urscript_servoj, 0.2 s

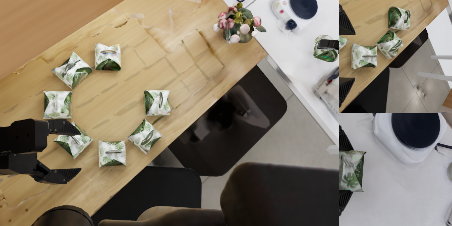R joints -52 -60 36 -68 -76 71 -9, 560 -513 62, 39 -3 -92, -6 -100 0, 57. L joints 68 36 60 -154 19 18 -80, 151 237 158, 9 -67 -74, -99 -13 0, 70. Camera 112 215 841, 20 -25 -95, 6 -96 27
servoj([-0.9013, -1.0393, 0.6292, -1.1906, -1.3212, 1.2367, -0.1636]) # right
rq_move(120) # right
servoj([1.1883, 0.6213, 1.0418, -2.6806, 0.3369, 0.3168, -1.3942]) # left
rq_move(90) # left

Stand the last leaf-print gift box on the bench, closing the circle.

servoj([-0.8093, -1.1304, 0.6363, -1.3773, -1.3373, 1.2107, -0.0898]) # right
rq_move(131) # right
